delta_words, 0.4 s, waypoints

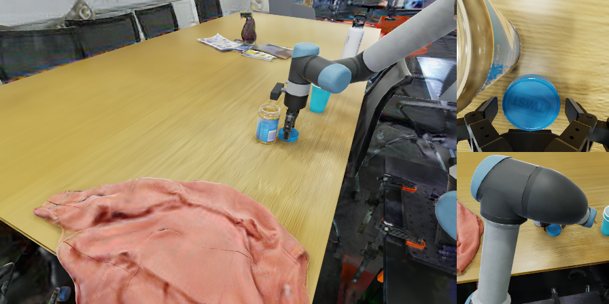R 239 515 824, 0 100 0, 38 0 93, 85. Camera 536, 2 60 80, 100 -4 0

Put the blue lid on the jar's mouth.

R down 5 tipaway 0 close 35
